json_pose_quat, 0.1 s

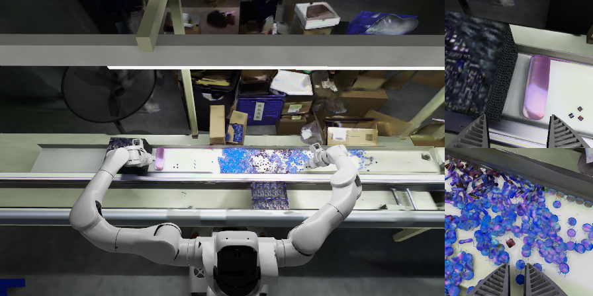R 618 -486 19, 34 12 -93, 34 -94 0, 17. L 552 471 186, 46 10 -88, 20 -98 -1, 71. Camera -174 41 1381, 56 0 -83, 0 -100 0
{"right": {"position": [0.618, -0.486, 0.019], "rotation": [0.033, -0.968, -0.169, -0.182], "gripper": 0.017}, "left": {"position": [0.552, 0.471, 0.186], "rotation": [0.027, -0.965, -0.097, -0.242], "gripper": 0.071}}

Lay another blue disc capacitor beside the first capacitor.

{"right": {"position": [0.617, -0.488, 0.019], "rotation": [0.031, -0.969, -0.167, -0.180]}, "left": {"gripper": 0.072}}
